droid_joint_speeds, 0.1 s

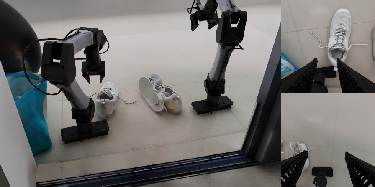R joints -14 78 98 -85 -7 -13, 273 -356 307, 42 2 -91, 1 -100 -2, 94. L joints -32 63 56 -73 -6 -20, 171 226 156, 20 0 -98, -21 -98 -5, 51. Camera -857 335 778, 79 -25 -57, -31 -95 0

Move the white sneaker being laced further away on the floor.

[0.00, 0.00, 0.00, 0.00, 0.00, 0.00, 0.00, -0.09, -0.04, -0.18, 0.12, -0.05, -0.11, 0.46]
